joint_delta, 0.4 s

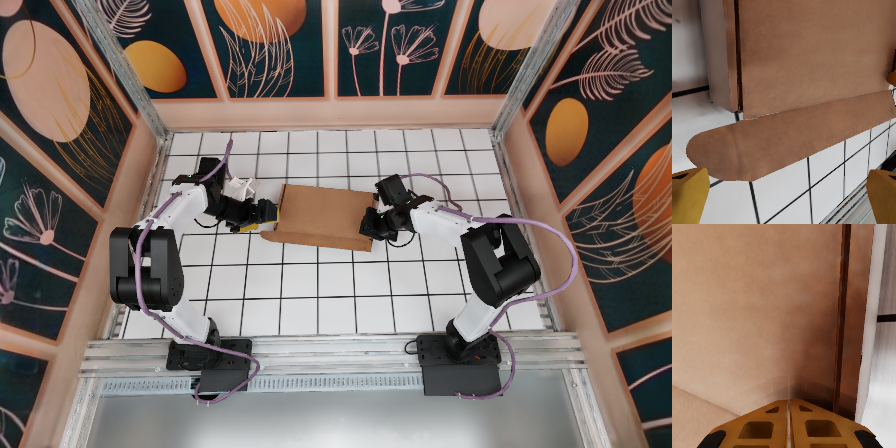R joints 29 97 55 -22 -18 42, 311 -89 63, 22 46 -86, -13 -86 -50, 0. L joints -3 95 64 -49 40 -4, 312 177 122, 9 -65 -76, -10 -76 64, 79. Camera -167 2 965, 49 -1 -87, -2 -100 0

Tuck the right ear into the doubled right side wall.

L493508485525498492501
